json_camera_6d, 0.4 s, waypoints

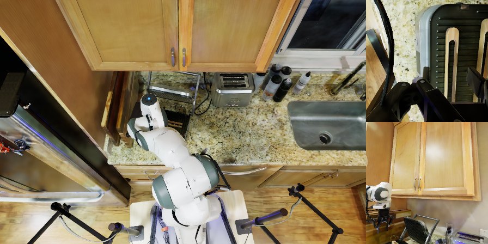R -174 35 1342, -7 40 92, 25 -88 40, 51. Camera 1438, 0 -47 -88
{"arm": {"position": [-0.174, 0.035, 1.342], "rotation": [-0.965, -0.261, 0.039, 0.255, -0.880, 0.400], "gripper": 0.051}}

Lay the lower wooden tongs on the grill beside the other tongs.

{"arm": {"position": [-0.170, 0.041, 1.335], "rotation": [-0.967, -0.251, 0.031, 0.241, -0.879, 0.412], "gripper": 0.050}}
